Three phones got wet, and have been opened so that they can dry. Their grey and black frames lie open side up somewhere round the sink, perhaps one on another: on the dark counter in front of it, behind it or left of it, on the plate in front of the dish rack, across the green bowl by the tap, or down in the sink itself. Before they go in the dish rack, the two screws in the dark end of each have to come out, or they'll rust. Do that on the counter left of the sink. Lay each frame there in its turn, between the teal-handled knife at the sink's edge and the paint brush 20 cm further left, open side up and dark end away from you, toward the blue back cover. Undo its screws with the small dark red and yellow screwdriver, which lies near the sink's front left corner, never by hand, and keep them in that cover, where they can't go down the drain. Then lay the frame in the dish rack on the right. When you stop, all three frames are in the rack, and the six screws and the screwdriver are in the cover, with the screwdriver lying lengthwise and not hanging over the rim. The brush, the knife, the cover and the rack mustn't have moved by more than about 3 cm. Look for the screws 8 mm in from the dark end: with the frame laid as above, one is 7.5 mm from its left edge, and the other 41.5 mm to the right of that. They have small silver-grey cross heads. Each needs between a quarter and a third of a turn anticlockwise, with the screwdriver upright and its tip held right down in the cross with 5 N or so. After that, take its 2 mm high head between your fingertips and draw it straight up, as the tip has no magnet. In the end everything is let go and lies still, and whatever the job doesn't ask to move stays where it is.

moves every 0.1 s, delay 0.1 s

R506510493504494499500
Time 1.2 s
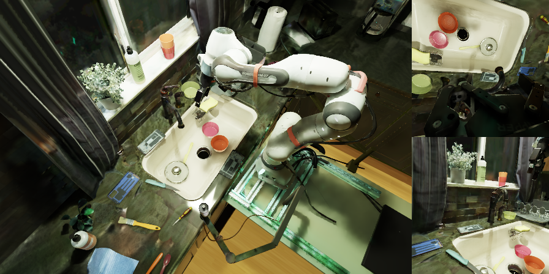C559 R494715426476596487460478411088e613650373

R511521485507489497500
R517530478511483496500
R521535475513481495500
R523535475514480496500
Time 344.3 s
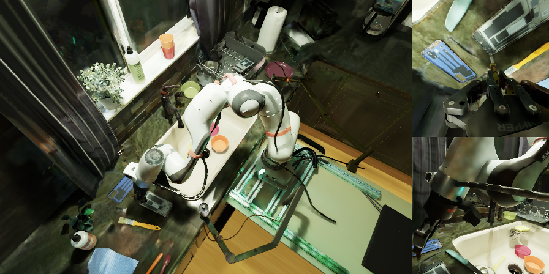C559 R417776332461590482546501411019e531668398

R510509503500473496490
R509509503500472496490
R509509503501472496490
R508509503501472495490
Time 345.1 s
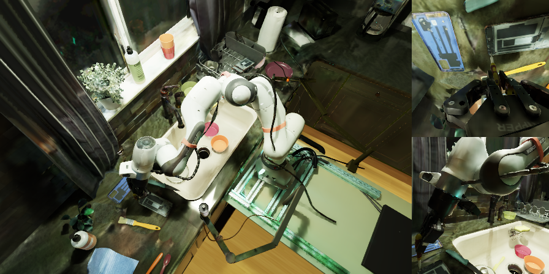C559 R418776332474590466583503444019e527677412

R506509505500471495490
R506509506500471496490
R506509506500471496490
R506509506500471496490
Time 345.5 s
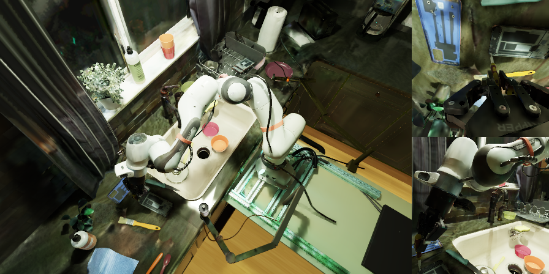C559 R417776332483591461594503466019e525684417

R506509507500470496490
R505509507500470496490
R505509507500470496490
R504509507501470496490
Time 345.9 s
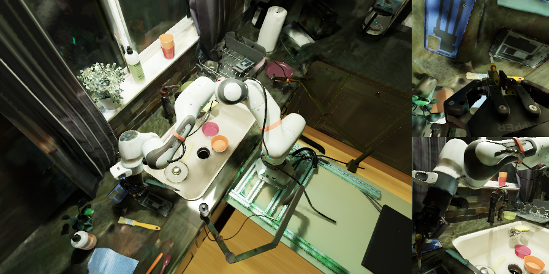C559 R417776333494591459600503491019e521690418

R504509506501470497490
R503509506501470497490
R502509506500471497490
R502509507500471497490
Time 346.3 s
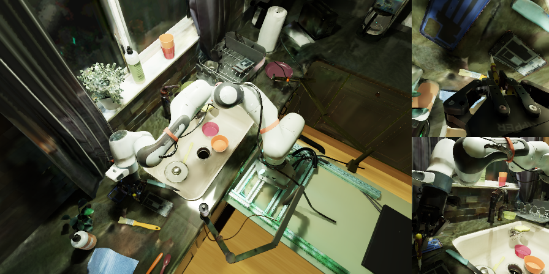C559 R417776333505591460599502517019e518695415

R501509507500471497490
R501509507500474497490
R501509506500478497490
R501509507500484498490
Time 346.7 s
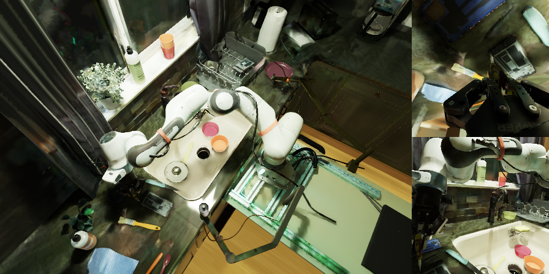C559 R417776333515591462592501539019e514699410

R501509507500489498490
R501509507500493499490
R502509508500494499490
R502509508500495499490
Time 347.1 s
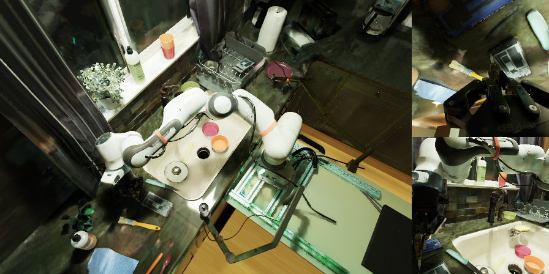C559 R417776332517591462590501544019e513701408

R502509508500495499490
R502509508500495499490
R502509508500496499490
R502509508500496499490
R502509508500496499490
R502509508500496499490
R502509508500496499490
R502509508500496499490
R501507506500497499490
R501506505
R501504504500500499490
R500503503500502499490
R500502502
R500501502500503499490
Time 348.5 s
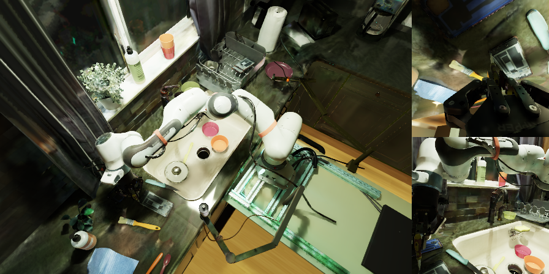C559 R416776332517591462590500543019e513701408

R500501502
R500501502
R501501503
R501501503
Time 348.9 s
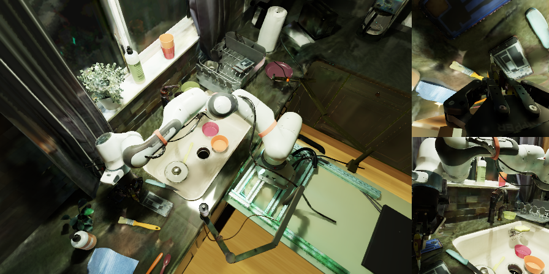C559 R416776332517591462591500541019e513701408

R501501503
R501501503
R501501503
R501501503
R501501503
R501501503
R501501503
R501501503
R501501503
R501499502
R500498502
R500495502
R500493501
R500490501
R500486501
R500486501
R500486501
R500486501
R500486502
R500487503
R499487504
